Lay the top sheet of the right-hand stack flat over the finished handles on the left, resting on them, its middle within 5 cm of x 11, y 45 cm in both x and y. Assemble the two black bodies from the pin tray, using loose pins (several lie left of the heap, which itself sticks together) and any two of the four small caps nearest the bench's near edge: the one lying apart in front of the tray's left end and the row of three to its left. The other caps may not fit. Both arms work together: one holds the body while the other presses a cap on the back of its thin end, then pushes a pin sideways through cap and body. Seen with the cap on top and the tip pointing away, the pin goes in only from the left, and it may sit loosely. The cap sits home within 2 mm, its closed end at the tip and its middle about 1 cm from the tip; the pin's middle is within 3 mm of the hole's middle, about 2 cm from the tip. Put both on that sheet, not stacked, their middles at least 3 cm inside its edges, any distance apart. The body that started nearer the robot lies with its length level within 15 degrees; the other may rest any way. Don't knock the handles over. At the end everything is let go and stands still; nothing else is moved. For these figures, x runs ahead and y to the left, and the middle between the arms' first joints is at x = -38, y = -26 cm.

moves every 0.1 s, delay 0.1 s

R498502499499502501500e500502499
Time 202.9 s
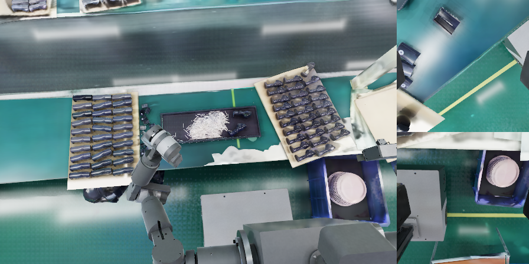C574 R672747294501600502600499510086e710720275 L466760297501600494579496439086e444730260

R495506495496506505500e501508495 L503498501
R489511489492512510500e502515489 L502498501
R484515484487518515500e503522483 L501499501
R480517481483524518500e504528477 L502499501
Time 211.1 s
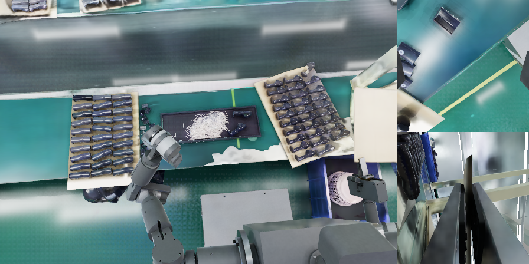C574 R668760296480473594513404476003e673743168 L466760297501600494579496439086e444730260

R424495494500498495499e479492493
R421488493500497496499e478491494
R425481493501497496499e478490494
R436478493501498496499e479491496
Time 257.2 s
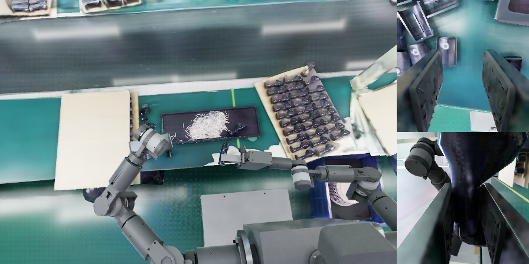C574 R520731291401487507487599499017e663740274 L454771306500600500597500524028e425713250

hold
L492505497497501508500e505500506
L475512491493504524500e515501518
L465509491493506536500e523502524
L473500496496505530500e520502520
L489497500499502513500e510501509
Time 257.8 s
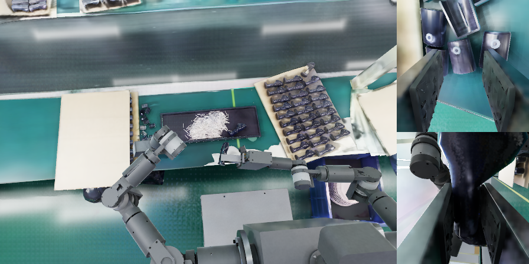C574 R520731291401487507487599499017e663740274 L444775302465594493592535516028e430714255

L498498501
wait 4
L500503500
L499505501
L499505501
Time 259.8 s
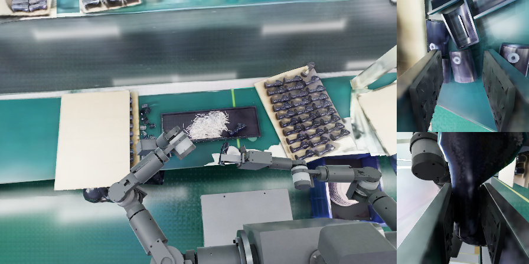C574 R520731291401487507487599499017e663740274 L445776304458591494589542516028e434715259

L504500500
L504500501
L504500501
L502495500
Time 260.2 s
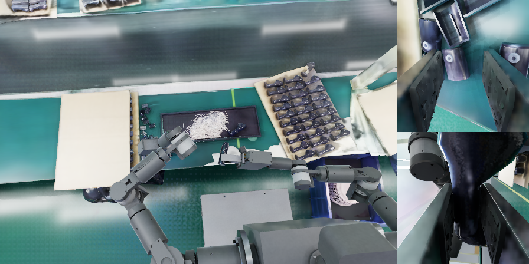C574 R520731291401487507487599499017e663740274 L447776304458591493589542516028e435715259

L501488500
L500492500
L500498500
hold
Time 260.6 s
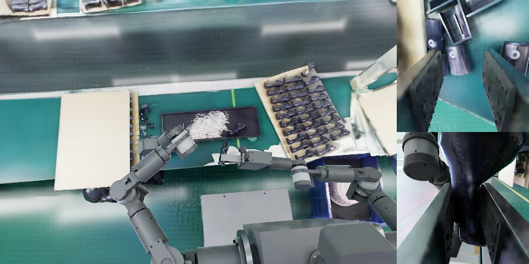C574 R520731291401487507487599499017e663740274 L447774304458591493589542516028e435714260

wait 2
L504503500500500492500e493499494
L514504500501500475500e477498479
L520495504505500464500e467497467
L516488506507499471500e473497471
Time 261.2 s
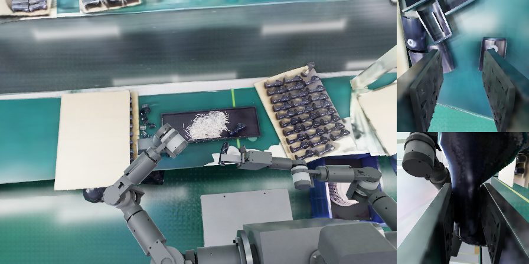C574 R520731291401487507487599499017e663740274 L451774305481598495597519515028e430713256

L506492504504499487500e488499486
L502499501501500497500
hold
hold
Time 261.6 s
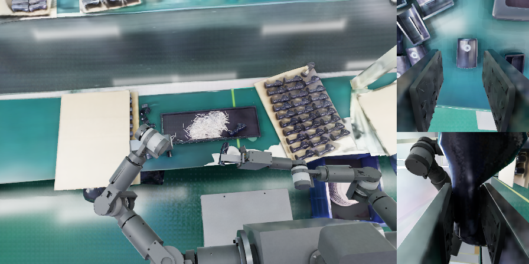C574 R520731291401487507487599499017e663740274 L454771306500600500599500517028e424713249

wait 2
L501508500e500503498
L503524500e502509496
L503528500e502511496
L502515499e501506498
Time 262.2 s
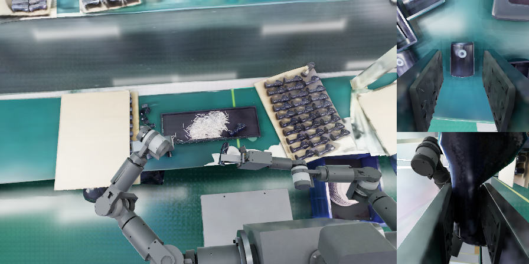C574 R520731291401487507487599499017e663740274 L455777306501600500599499517028e424714248

L501503500
hold
hold
hold
L500500500500501500493
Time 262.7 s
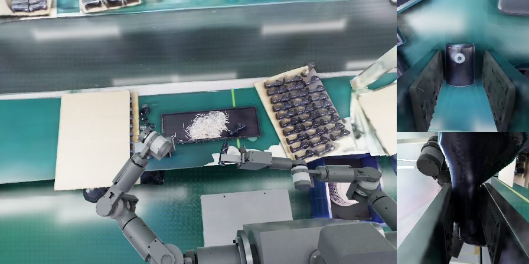C574 R520731291401487507487599499017e663740274 L456780305500600499599500517028e425716248

L500500500500501500493
L500500500500500500486
L500500500500500500487
L500500499500500500489
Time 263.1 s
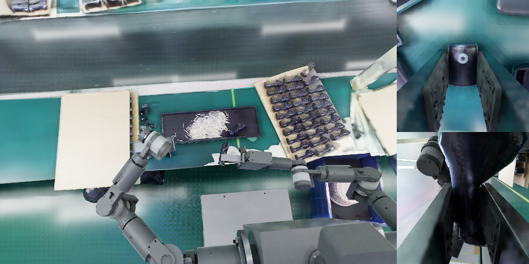C574 R520731291401487507487599499017e663740274 L456780305500600499599500516019e425716248

L500500500500500500493
L500500500500500500493
L500500500500500500493
hold
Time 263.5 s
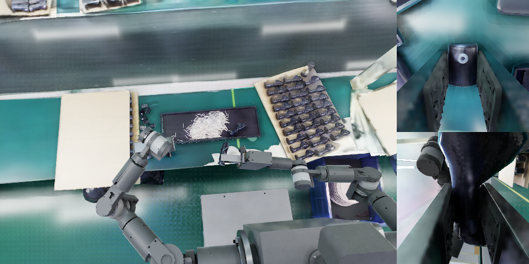C574 R520731291401487507487599499017e663740274 L456780305500600499599500516019e425716248

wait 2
L500493500e499498501
L500481500e499493503
L500479500e499492504
L500489500e499496502
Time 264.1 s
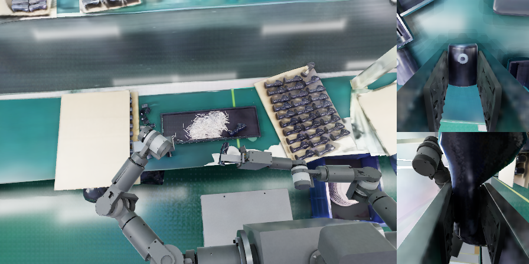C574 R520731291401487507487599499017e663740274 L455776305500600499599500516019e425715249

L500498500
hold
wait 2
L508495503500501500490e503498506
L529480512500505498490e514491521
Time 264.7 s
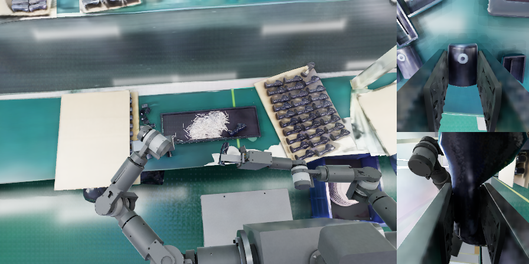C574 R520731291401487507487599499017e663740274 L456774306500600499599500516019e426713251

L554459520500509497490e528479539
L572440520500512499490e542465550
L579426513500515502490e553451552
L576420503501517506490e560440544
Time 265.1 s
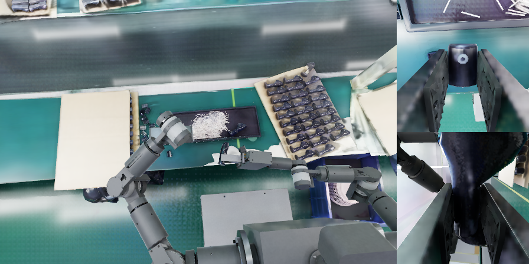C574 R520731291401487507487599499017e663740274 L480754312502600498600498502019e439702265

L567422492502516510490e562435531
L554432484503513512490e558439517
L538448482503510511490e547452506
L521469487502506508490e529471501
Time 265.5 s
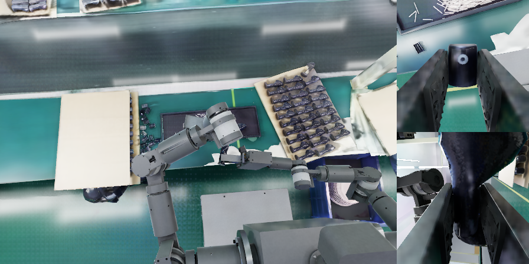C574 R520731291401487507487599499017e663740274 L506725308488599502597512481019e462679278

L507488495501502503490e512488500
L501498499
hold
hold
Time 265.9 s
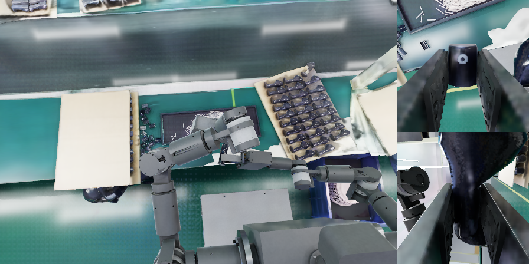C574 R520731291401487507487599499017e663739274 L509718306484599505596517478019e468672278

hold
R500499500501500504490
R501499500502500508490
R501500500503500509490
R501500499503500510490
R500499499502500506490
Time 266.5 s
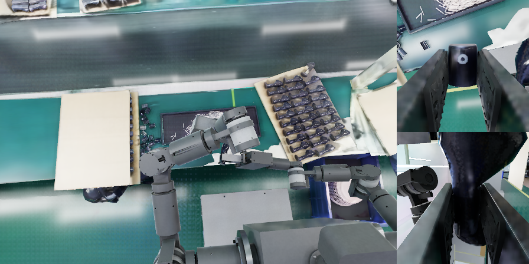C574 R521731292403476507476597501017e662738275 L509718306484599505596517478019e468672278

hold
hold
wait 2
L520503493500502500490e511491499
L553512477500505501490e530477497
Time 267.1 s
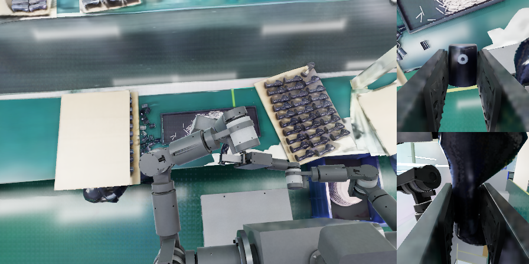C574 R521731291404473506473596502017e660738275 L511719305483599504596517478019e469671277

L556515472500505501490e534475495
L527508484500503501490e517487497
L505501497
hold
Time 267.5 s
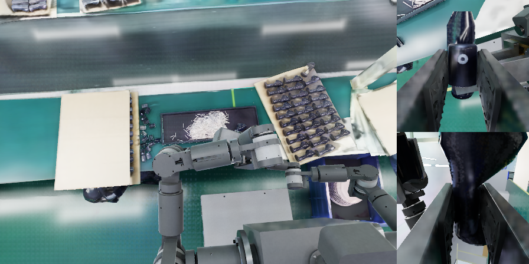C574 R521731291404473506473596502017e660738275 L527724297483598504595517473019e478665276

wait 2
L500502505501499499490
L501504509501499498490
L501504510501499497490
L501504509
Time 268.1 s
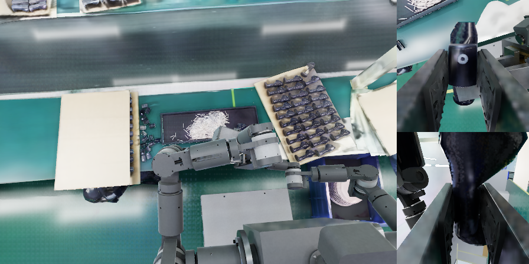C574 R521731291404473506473596502017e660738275 L527724299484599506595517474019e477665276

L501504507500500498490
L501503506500500498490
L500503505501499498490
L500504504
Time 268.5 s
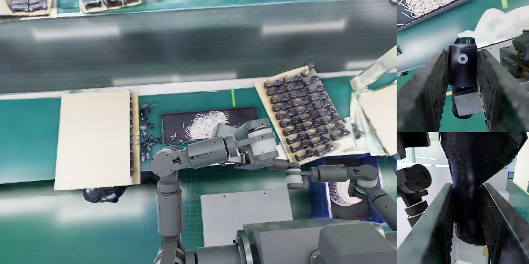C574 R521731291404473506473596502017e660738275 L527725302487599506596514475019e476667277

L499505502
L499505501
L500504501
L500504501
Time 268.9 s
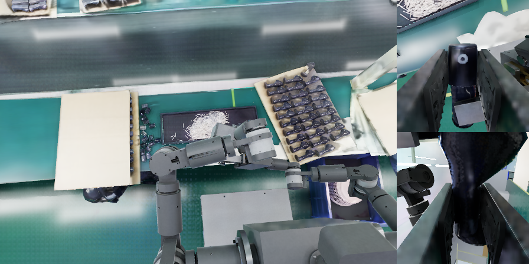C574 R521731291404473506473596502017e660738275 L527727303488599506596513475019e475668277

L499504501
L499503501
L500503500
L500503500
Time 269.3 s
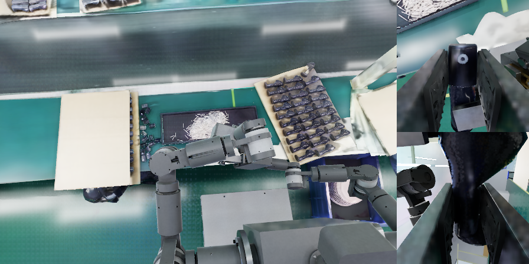C574 R521732292404473506473596502017e660738275 L527729304488599506596513475019e475669277

L499503500
L499502501
L499502501
L499502500
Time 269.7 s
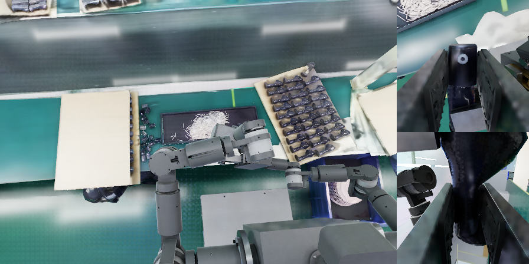C574 R521732292404473507473596502017e660738275 L527730303489599506596512475019e475669278

L499503501
L500503501
L500502501
L499502501
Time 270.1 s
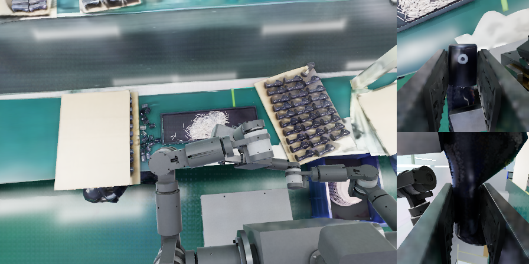C574 R521732292404473507473596501017e660738275 L527731303489599506596512474019e474670278

L499502501
L499502501
L499502501
hold
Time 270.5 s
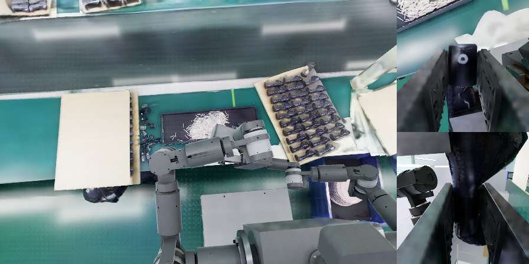C574 R521732292404474507474596501017e660738275 L527731303489599506596512474019e474670278

hold
hold
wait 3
L500498500500499500514
L500495500500499500514
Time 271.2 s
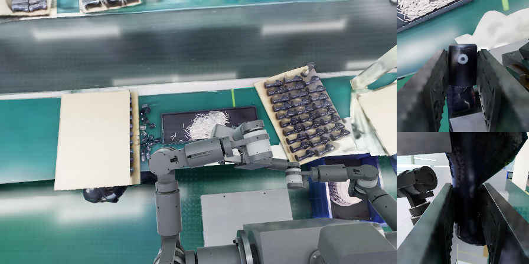C574 R521732292404474507474596501017e660738275 L527732304489599506596512475022e474670278

L500491500500500500506
L501487500
L502489499
L502490499
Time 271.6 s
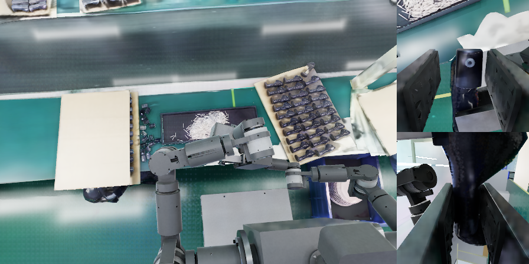C574 R521731291404473506473596502017e660738275 L526729304488599506596513476032e475669277

L502488499
L501489499
L501489499
L501487499
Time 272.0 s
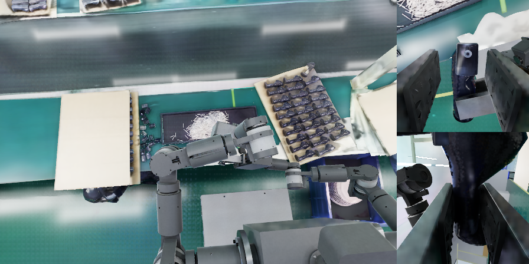C574 R521731291404473506473596502017e660738275 L527724304488599506596513476032e476666277

L501490500
L501496500
hold
hold
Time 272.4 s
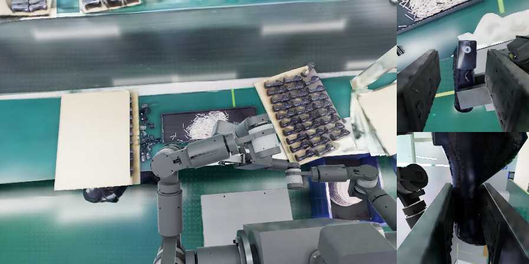C574 R521731291404473506473596502017e660738275 L527721304488599506596513476032e477664276

hold
Le500500500
L500500500499503499500e499501500
L500500501498505499500e498502501
L500500501497507498500e499504501
L500501501496509498500e497505502
L499501501496511497500e497506502
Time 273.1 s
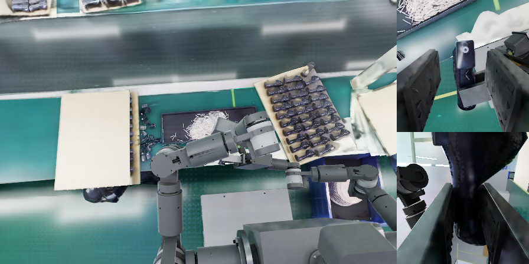C574 R521731291404473506473596502017e660738275 L527720304491599504594510467032e477665276

L499501502496512496500e495507502
L499501502495514496500e496507502
L499501502494515495500e496508502
L499502502494516494500e495509502
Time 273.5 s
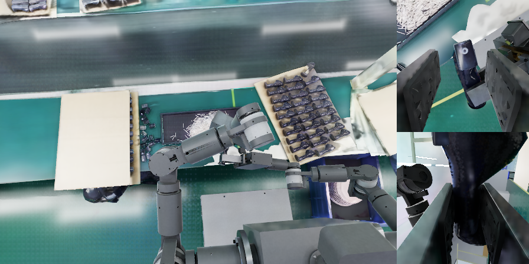C574 R521731291404473506473596502017e660738275 L527720305497600498585502448032e475668277

L498502502495517493500e494510502
L497502502495518493500e494510502
L497503502495518492500e495510502
L497503502495518491500e494511502
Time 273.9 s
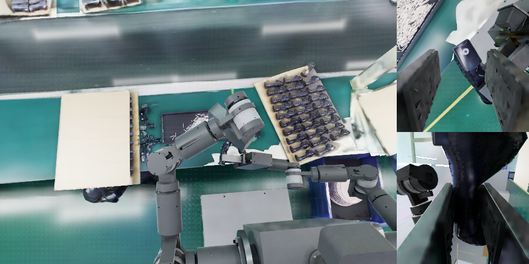C574 R521731291404473506473596502017e660738275 L526721306505599490568489427032e473672278

L496503502496518491500e494511502
L496504502497518491500e494511501
L496504502497518490500e495510501
L496504501497517490500e495510501
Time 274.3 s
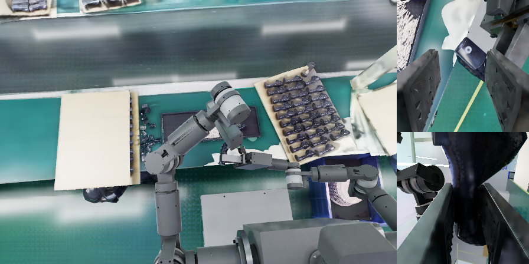C574 R521731291404473506473596502017e660738275 L525723307515597482542477412032e471676279

L495504501498516490500e495510501
L496504501499515490500e495510501
L496504501499514490500e496509501
L496504501499513491500e497508500
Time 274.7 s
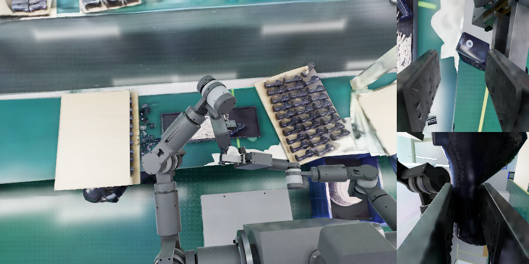C574 R521731291404473506473596502017e660738275 L523724307524594474515470406032e468680279

L496504501499511492500e497507500
L496504500500510493500e497507500
L497503500500508493500e497506500
L498502501500506494500e498505500
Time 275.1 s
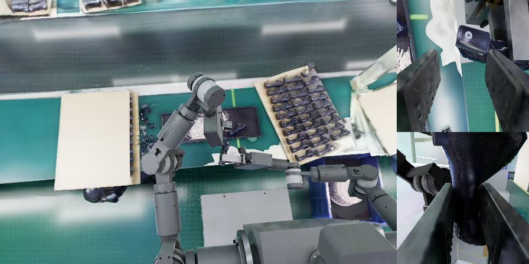C574 R521731291404473506473596502017e660738275 L522726307530590469495469405032e467683279

L498502500500505496500e499503500
L499501500500503498500e499501500
Le500500500
hold
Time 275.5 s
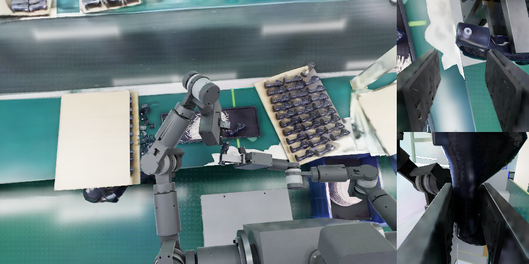C574 R521731291404473506473596502017e660738275 L521726308533589467488470405032e467684279

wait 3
L499501501e499501500
L497504503502502500500e498502500
L495508506504504499500e495504499
L492512509506506499500e494506499
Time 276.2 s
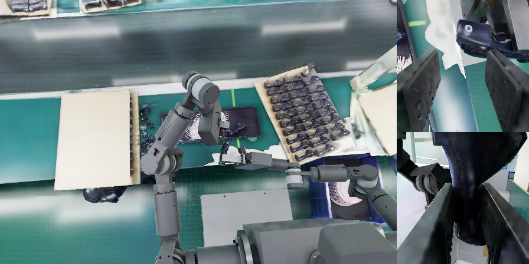C574 R521731291404473506473596502017e660738275 L520727308532589468485471405032e466685279

L488516512507508499500e492508499
L486519514509510499500e491509498
L484522515510511499500e489510498
L481524517511513500500e489511497
